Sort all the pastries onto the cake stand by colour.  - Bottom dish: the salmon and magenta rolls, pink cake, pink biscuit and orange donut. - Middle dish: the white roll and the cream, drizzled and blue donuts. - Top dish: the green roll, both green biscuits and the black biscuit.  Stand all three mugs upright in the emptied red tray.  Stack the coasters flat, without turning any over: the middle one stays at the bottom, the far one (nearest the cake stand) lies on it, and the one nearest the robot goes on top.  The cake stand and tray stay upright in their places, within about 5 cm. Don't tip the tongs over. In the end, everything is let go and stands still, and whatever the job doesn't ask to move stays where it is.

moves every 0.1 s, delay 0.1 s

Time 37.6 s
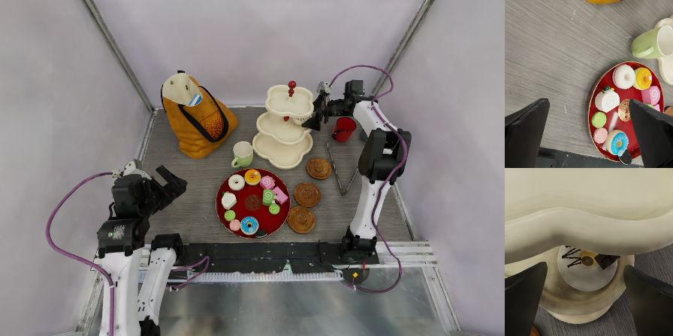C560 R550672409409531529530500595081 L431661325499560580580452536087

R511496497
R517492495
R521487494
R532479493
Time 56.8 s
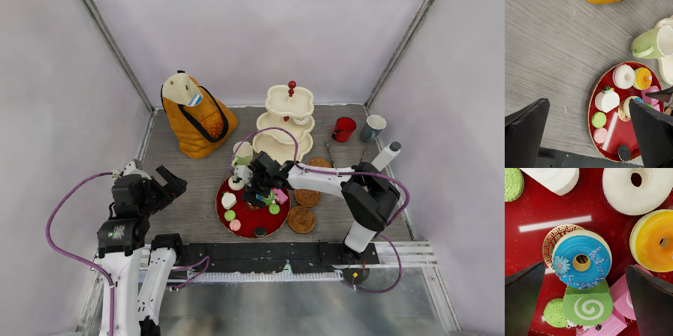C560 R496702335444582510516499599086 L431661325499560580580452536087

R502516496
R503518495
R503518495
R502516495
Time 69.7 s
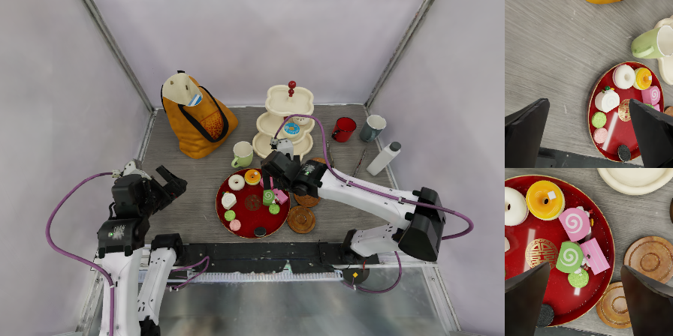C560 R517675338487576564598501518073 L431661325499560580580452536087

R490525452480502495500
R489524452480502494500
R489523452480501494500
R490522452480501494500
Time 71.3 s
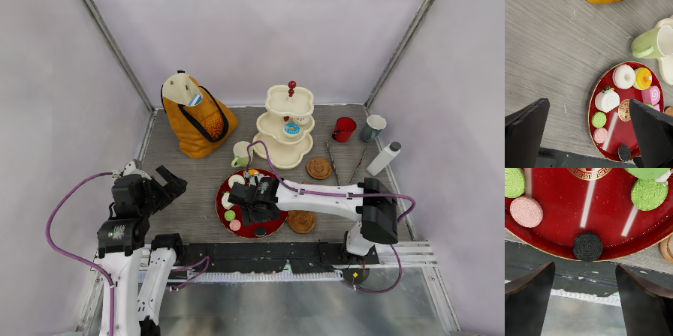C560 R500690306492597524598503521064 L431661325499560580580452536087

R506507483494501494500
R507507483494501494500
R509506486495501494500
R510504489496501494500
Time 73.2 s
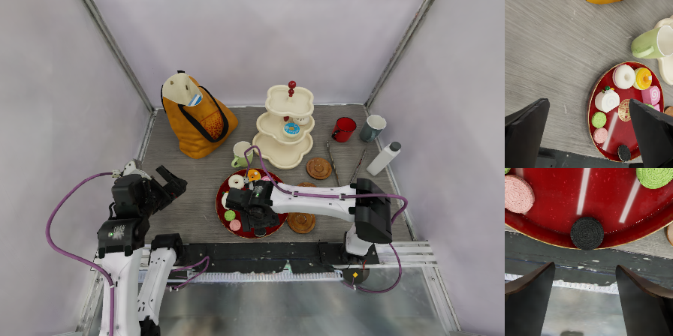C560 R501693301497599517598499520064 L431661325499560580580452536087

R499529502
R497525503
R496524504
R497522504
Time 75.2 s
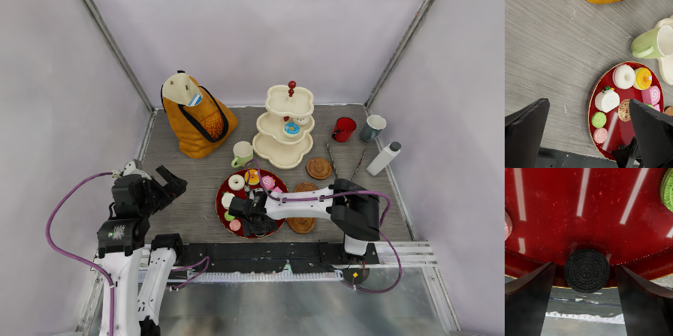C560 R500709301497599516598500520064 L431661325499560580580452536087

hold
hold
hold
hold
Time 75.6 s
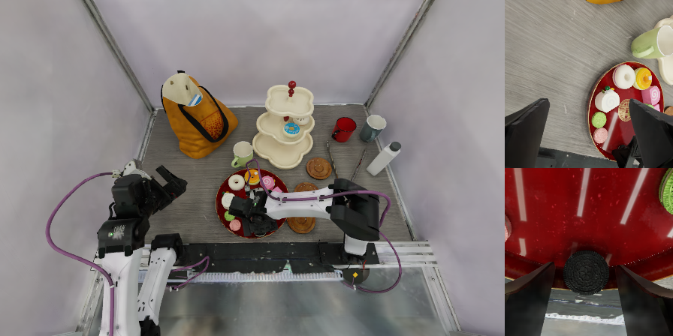C560 R501709301497599517598500519064 L431661325499560580580452536087

hold
R500500500500500500465
R500500500500500500465
R500500500500500500475
R500500500500500500485
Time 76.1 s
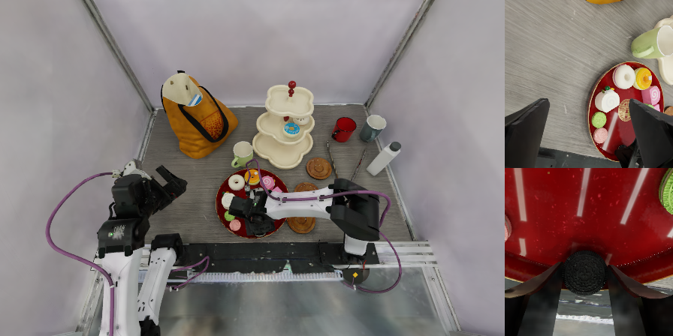C560 R501709301497599517598500519045 L431661325499560580580452536087

R500500500500500500485
R500500500500500500485
R500494500
R500488500
R501478500
R499468500
R497457501
R495448501501500503490
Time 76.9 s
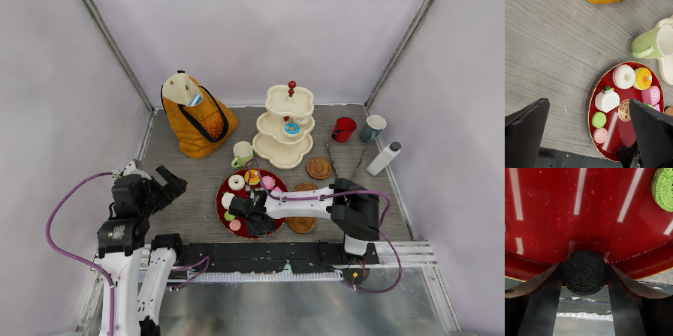C560 R502708301500599516598497519045 L431661325499560580580452536087

R495455501501500504490
R498467500501500503490
R500479499
R500485499
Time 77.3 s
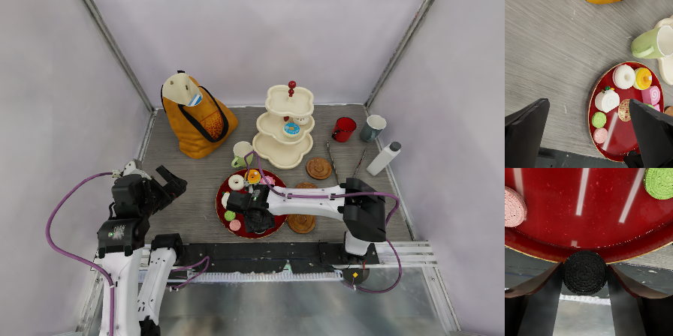C560 R501699301498599516598498519045 L431661325499560580580452536087

R497485500
R495485501501500503490
R495485501501500504490
R495488501501500504490
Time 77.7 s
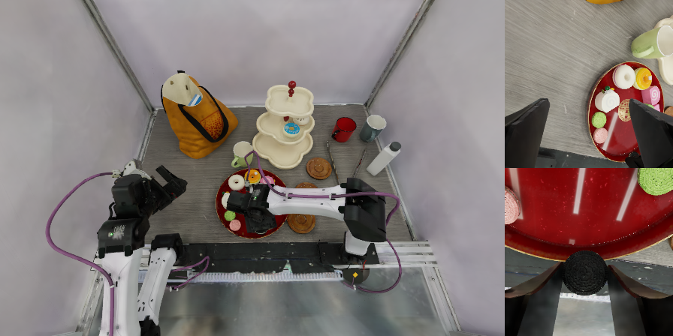C560 R501698301499599516598497519045 L431661325499560580580452536087

R497493500
R499498500
hold
R500503500
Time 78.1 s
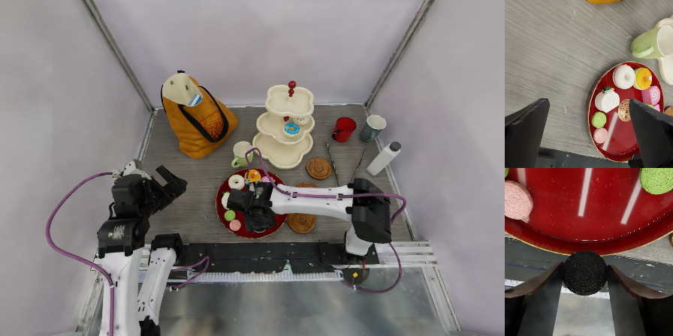C560 R500695302496598517598501519045 L431661325499560580580452536087

R499503500
R499502500
R499502500
R500502500
R499502500
R499502500
R500502500
R502495510503501500490
R505487520506502500490
R507478531509504501490
R510472538512505501490
R513468540513504501490
R515464540514503501490
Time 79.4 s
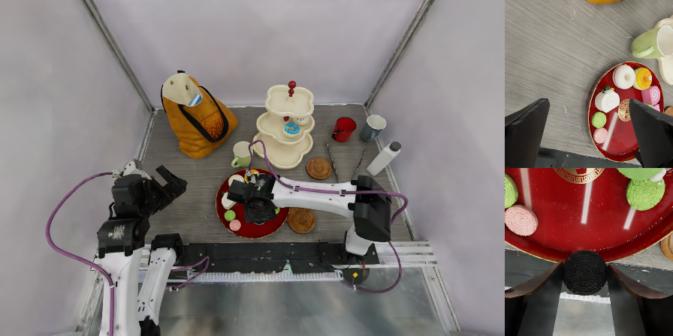C560 R501691309496597523599501513045 L431661325499560580580452536087

R515463540514502501490
R516463540515502500490
R516464540515503499490
R516464540515503499490
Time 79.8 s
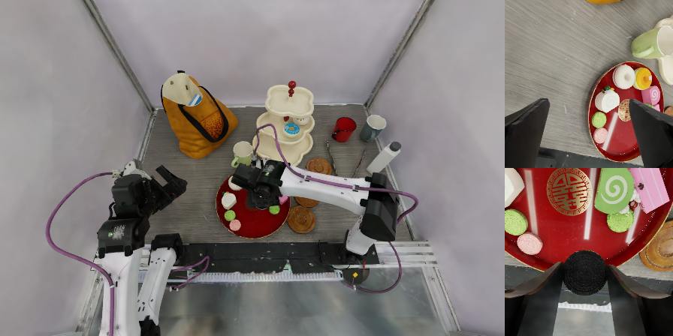C560 R503682320496594533600501509045 L431661325499560580580452536087

R516463540515503499490
R517463540515503499490
R517463539515503499490
R517462539515503499490
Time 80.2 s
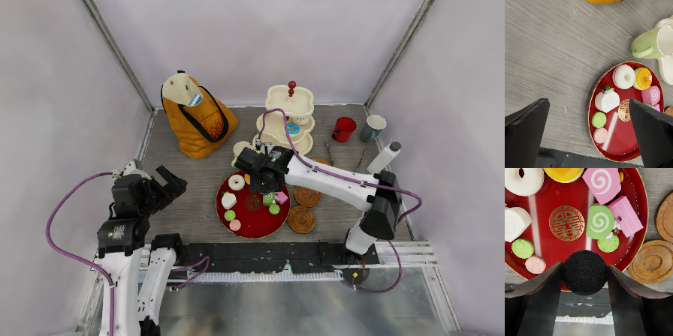C560 R506674332498590544600501504045 L431661325499560580580452536087

R517462540516503499490
R517461540516503498490
R516462540516503498490
R516462540515504498490
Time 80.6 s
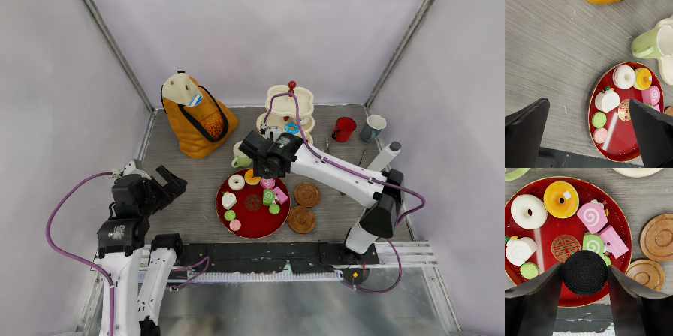C560 R509665343499584554600502499045 L431661325499560580580452536087

R516465540515504497490
R516468540514504496490
R515471541514504495490
R513473541513504494490
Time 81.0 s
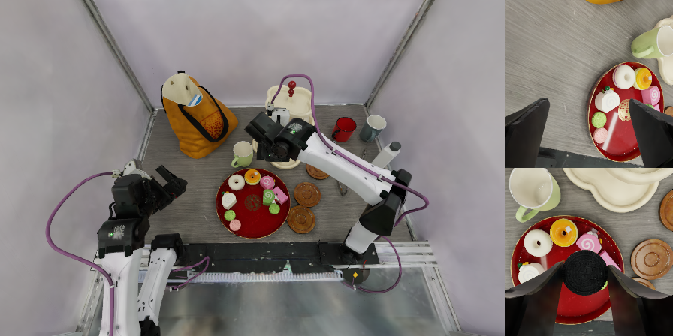C560 R512653354500577564600504495045 L431661325499560580580452536087

R513472542514505494490
R512470542514505495490
R513470542514505495490
R513469542515505495490
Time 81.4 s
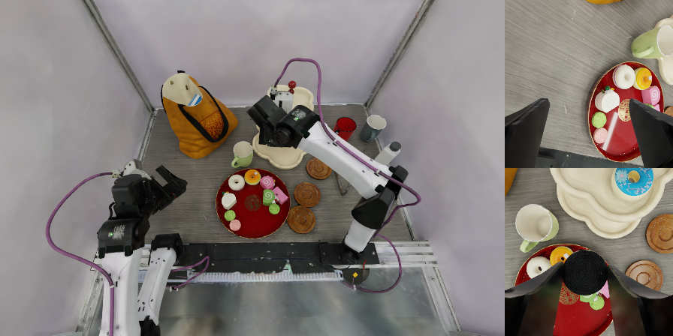C560 R515646365505569572600502490045 L431661325499560580580452536087

R513469543515505495490
R511469544515505496490
R511470546514505496490
R511471547514505496490
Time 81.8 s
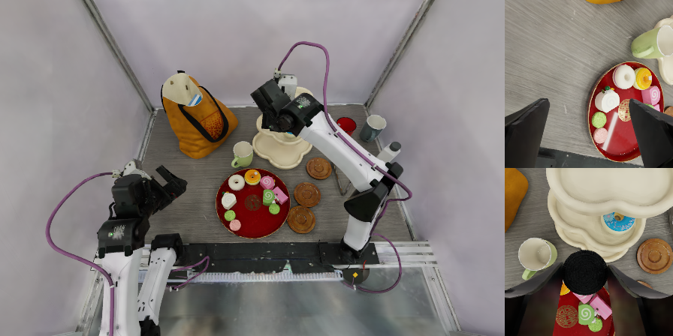C560 R518638376510561578599501486045 L431661325499560580580452536087

R511479548512504496490
R511486549510503497490
R510496549507502497490
R508503547506501498490
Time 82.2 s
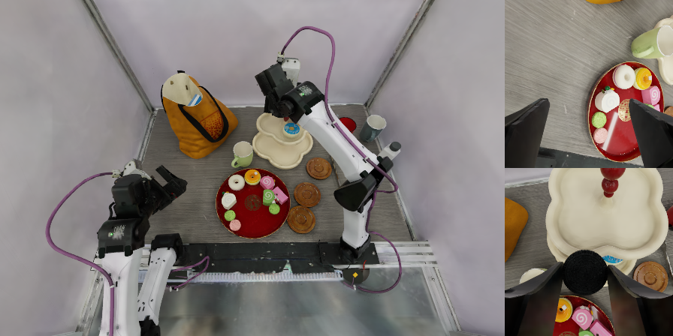C560 R521633389515554583598500482045 L431661325499560580580452536087

R503504534504499499490
R499507527504498500490
R496506522504497501490
R496504520505497502490
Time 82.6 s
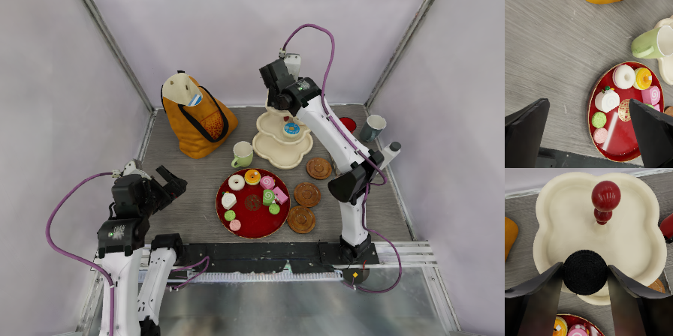C560 R524636398518553583598498480045 L431661325499560580580452536087

R497512518503498501490
R497516515
R496513512
R496509510502498501490
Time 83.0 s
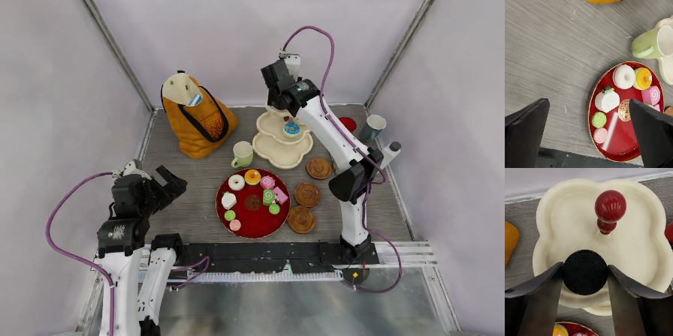C560 R524639402517552584598499480045 L431661325499560580580452536087

R497508509502498501490
R498507508503498501490
R499509508503499501490
R499508507503499501490
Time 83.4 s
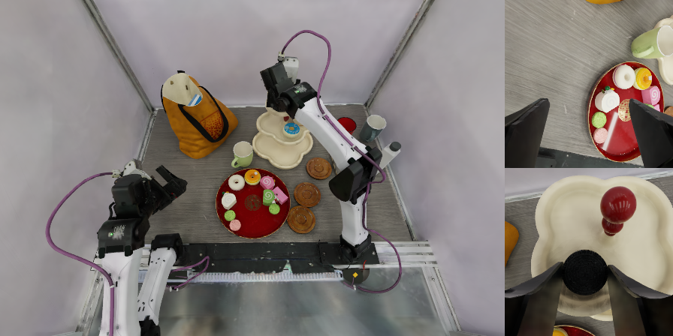C560 R524643403517553583598498481045 L431661325499560580580452536087

R499498506504499502490
R499494504504498502490
R500493502503498501490
R500493502503498501490
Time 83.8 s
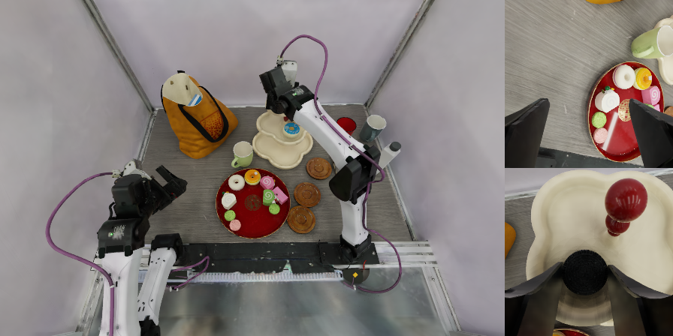C560 R523646404517553583598498481045 L431661325499560580580452536087

R500493502503498501490
R500493502503499501490
R500493501503499501490
R501493499
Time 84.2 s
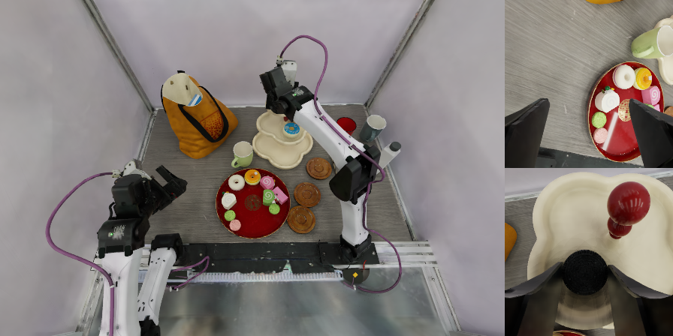C560 R523646405517552584598498481045 L431661325499560580580452536087

R501493499
R501494500
R500495501
R500498501
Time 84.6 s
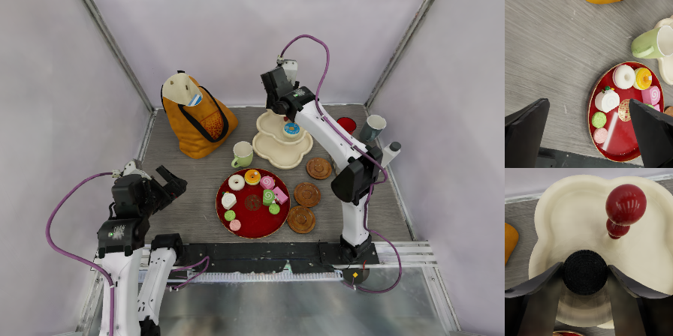C560 R523645404516551585598499482045 L431661325499560580580452536087

hold
hold
R501499500500500500514
R501499500500500500514
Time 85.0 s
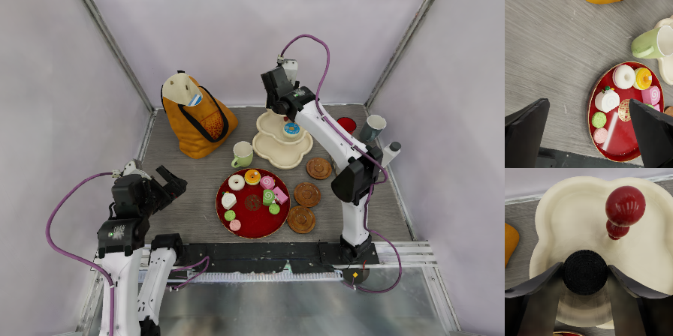C560 R523645404516551585598499482045 L431661325499560580580452536087

R501499500500500500513
hold
hold
hold
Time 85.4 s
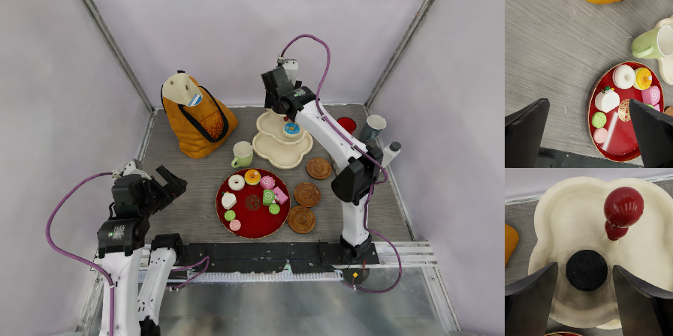C560 R524645405516551585598499482058 L431661325499560580580452536087

hold
R499493498
R499487496
R498478491
R497473486
R496475477
R495482469496501498500
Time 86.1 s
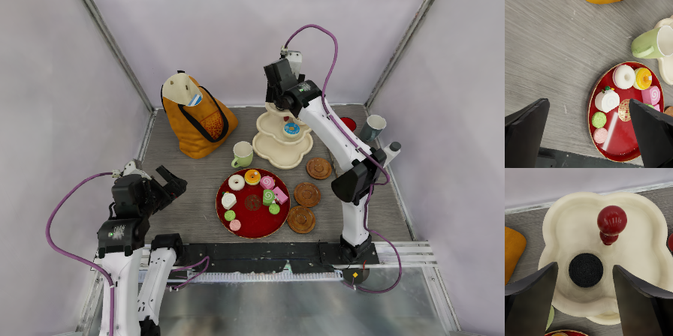C560 R524635403515548587598502482058 L431661325499560580580452536087

R492491461495500497500
R492494456495501497500
R492500453496499497500
R492505453497497498500
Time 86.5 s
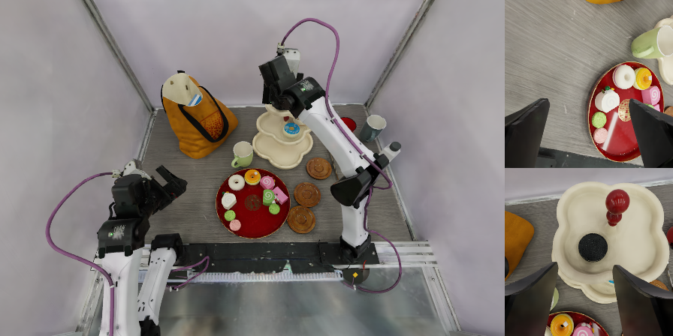C560 R520629394511549586599502486058 L431661325499560580580452536087

R490517455497493498500
R485523462498491499500
R479527469499489500500
R473529473500486501500
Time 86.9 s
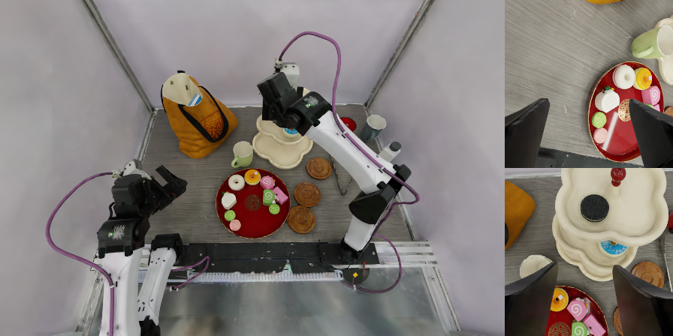C560 R518632378506552585600499494058 L431661325499560580580452536087

R470532474499484501500
R469532474499483500500
R468530474499482501500
R468530474500482501500
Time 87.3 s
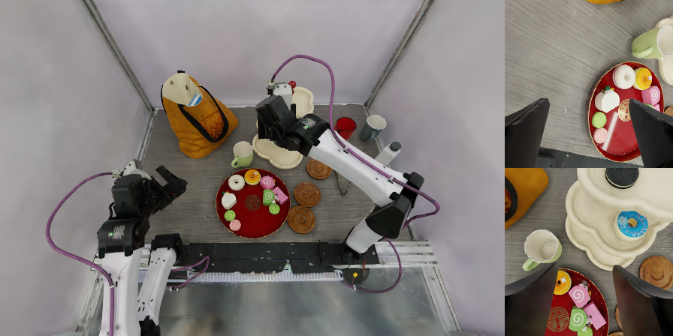C560 R513641369494554584600499508058 L431661325499560580580452536087

R469532473499481501500
R470531473499481500500
R469531472499481500500
R469532471499481500500
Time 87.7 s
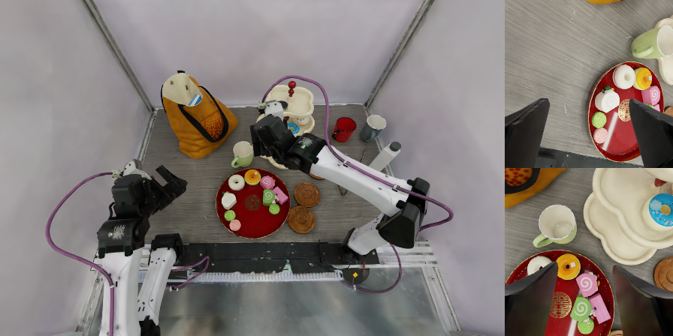C560 R506649360479555581597499525058 L431661325499560580580452536087

R469533470499481500500
R470533470499481500500
R470532470499481500500
R471532470499481500500
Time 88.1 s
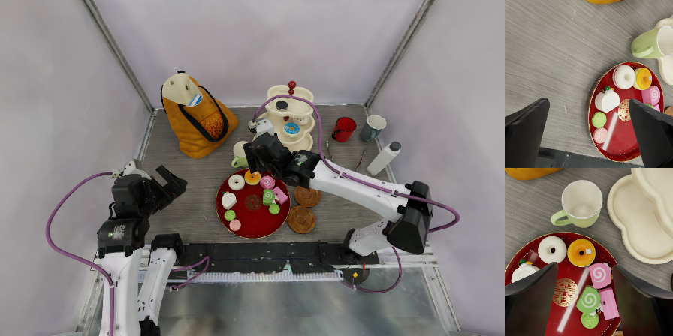C560 R500658351466556575591499542058 L431661325499560580580452536087

R471532469499481500500
R471532468499481500500
R471532467499481500500
R471532467499481500500
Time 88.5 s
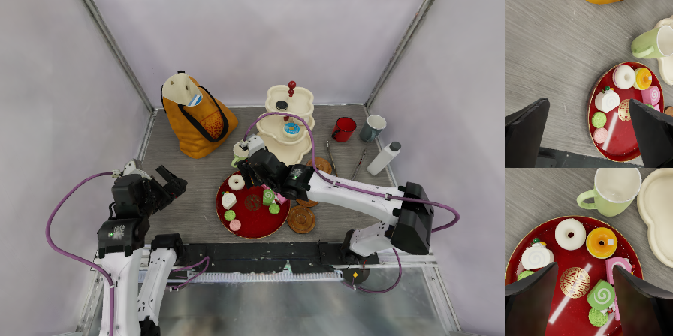C560 R493667342453557567582499557058 L431661325499560580580452536087

R472533467499481500500
R472534467499481499500
R472537467498481498500
R472540467498481498500
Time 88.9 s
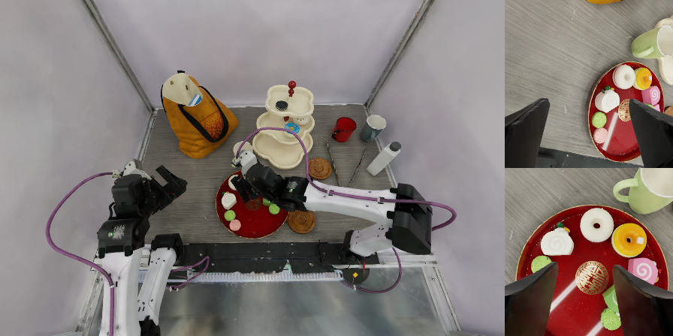C560 R487673332442557558571500571058 L431661325499560580580452536087

R474543468498482497500
R478543470498483496500
R481537474498486497500
R486528482499490498500
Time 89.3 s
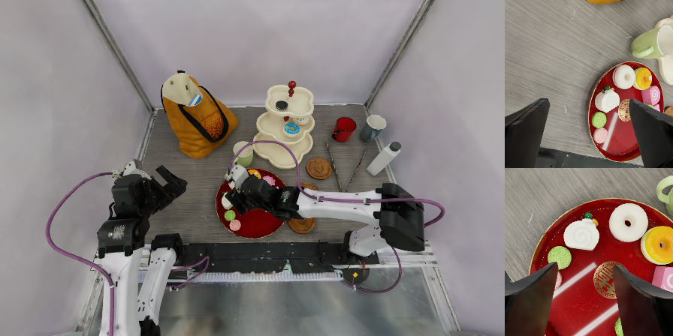C560 R481681324434558548558500581058 L431661325499560580580452536087

R488526484499491498500
R490525485499492497500
R491527484498492496500
R493529484498493495500
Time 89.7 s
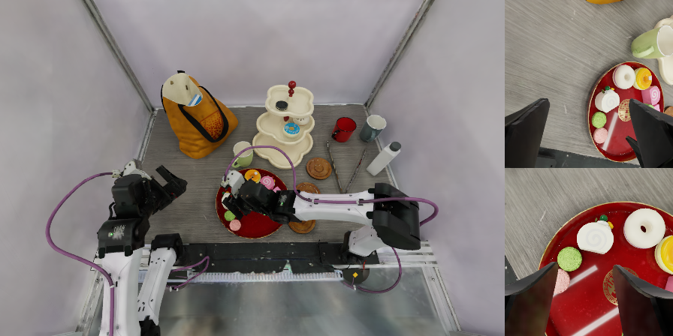C560 R477683321430557543553500585058 L431661325499560580580452536087

R494529486498494495500
R495528486498494495500
R495528487498494496500
R496527486498494496500
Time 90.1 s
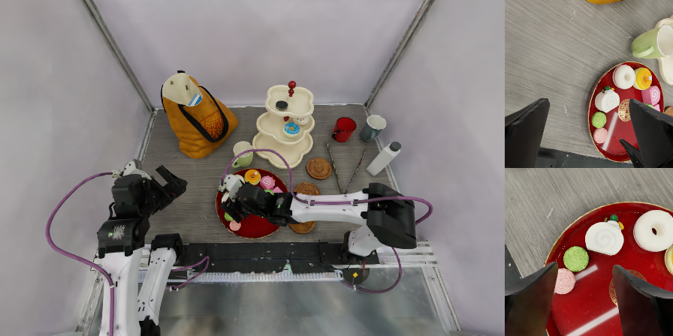C560 R476685319428557540549500587058 L431661325499560580580452536087

R497525488498495496500
R498524490498496496500
R499522492498497496500
R500522493498498495500
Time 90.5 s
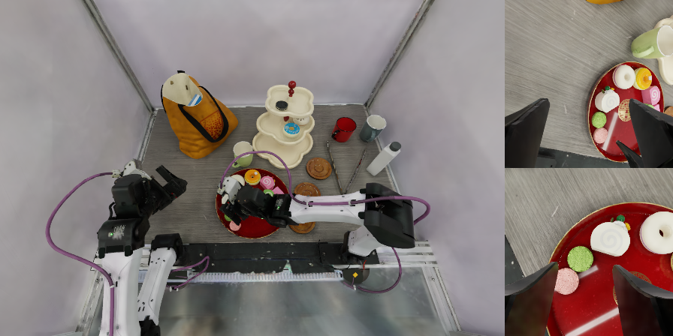C560 R475686317427557538546500589058 L431661325499560580580452536087

R500523493498498495500
R501523493498498495500
R501520493498498495500
R501512495499499497500
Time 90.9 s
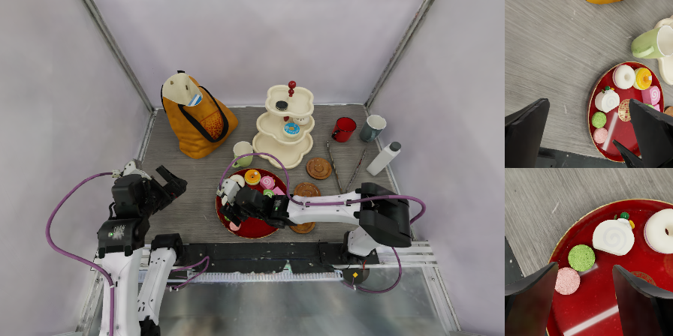C560 R475690316428559537545500589058 L431661325499560580580452536087

R500503498
hold
hold
hold
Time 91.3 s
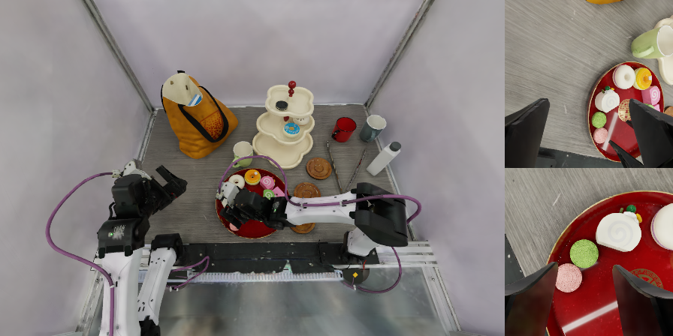C560 R475692315429561535544500590058 L431661325499560580580452536087

R497512502
R494523503
R495524503
R495526504
R493518504
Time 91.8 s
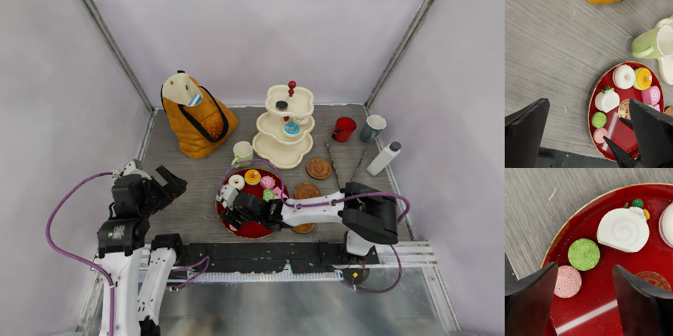C560 R474699315430562535544499590058 L431661325499560580580452536087

R490513505501500504500
R492514505
R495510504
R495507504
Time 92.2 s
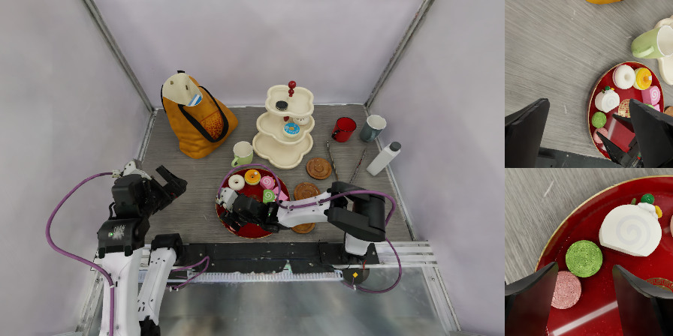C560 R473705316430562535544500590058 L431661325499560580580452536087

R495505504
R496507504
R497509503
R498509503
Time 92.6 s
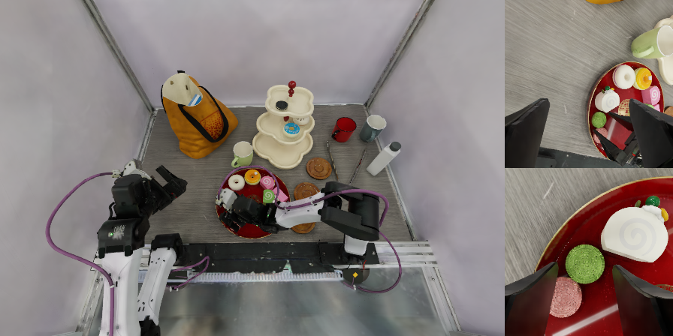C560 R471707316429560535544500590058 L431661325499560580580452536087

R498508503
R498505503
R499503502
R500502502
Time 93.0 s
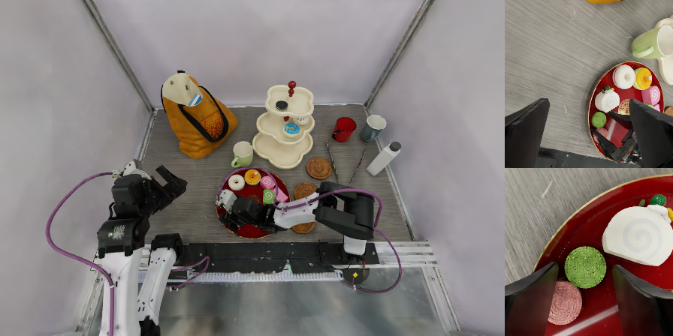C560 R471709316428560535544500590058 L431661325499560580580452536087

R501502502
R501502502
R501502502
R501501502
R501501502
R501501502
R501501501
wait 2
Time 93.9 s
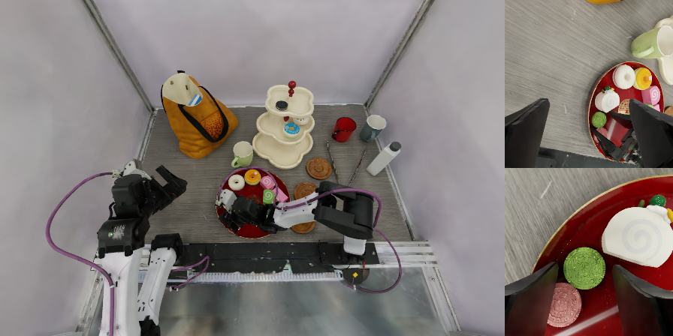C560 R471709317428560535544500590058 L431661325499560580580452536087

hold
R500501500500500499469
R500501500500500499469
R500500500500500499477
R500500500500500499485
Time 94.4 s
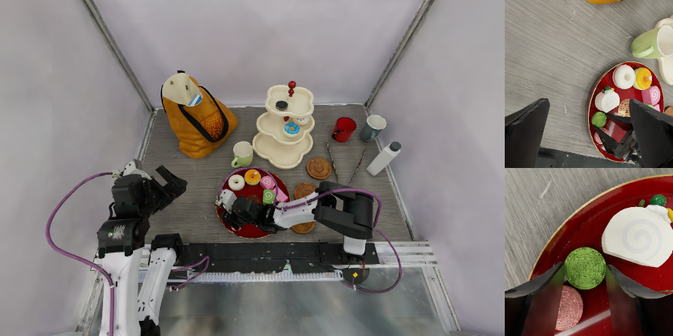C560 R471709317428560535544500590042 L431661325499560580580452536087

R500500500500500499485
R500500500500500499485
R503494500
R505489500
R508478500
R512468500
R513458501
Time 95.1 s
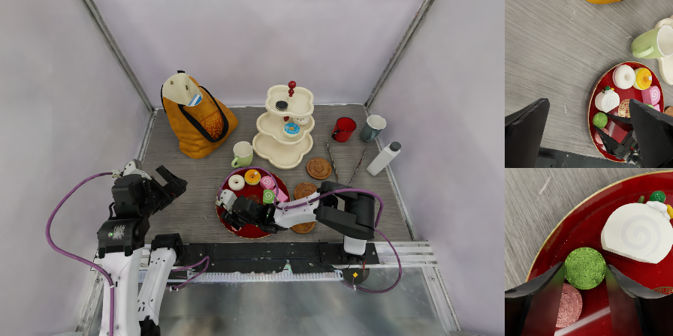C560 R472709316430562535544499590042 L431661325499560580580452536087

R511449501501500503490
R506459501501500504490
R501472500500500504490
R498483500500500503490
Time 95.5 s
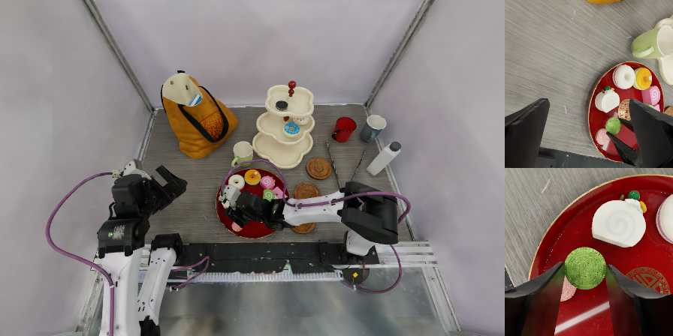C560 R476699316430562535544499590042 L431661325499560580580452536087

R496486501500500503490
R494484502500500504490
R493483502501500505490
R492482502501500506490
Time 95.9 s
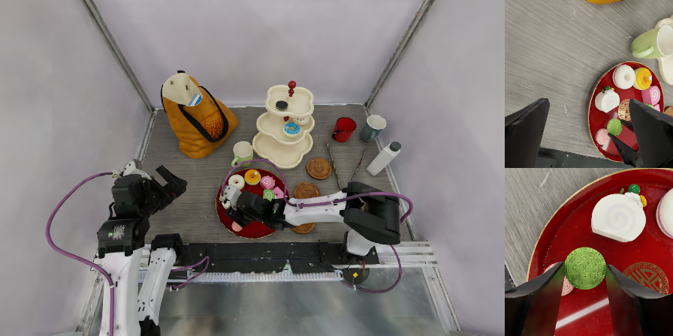C560 R478700316432564535544499590042 L431661325499560580580452536087

R493484502501500505490
R494487501501500505490
R495491501501500503490
R498497501
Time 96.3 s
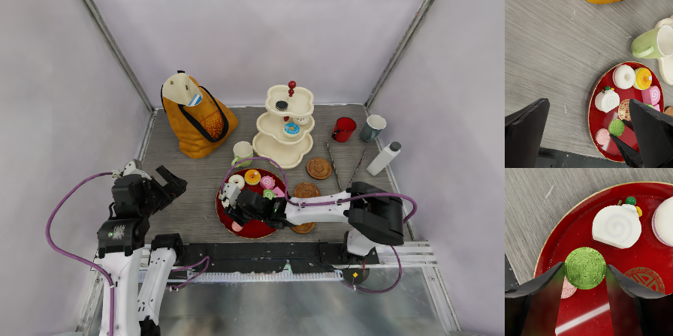C560 R476696316429561535544499590042 L431661325499560580580452536087

hold
hold
R506492508
R514484515
R522476522
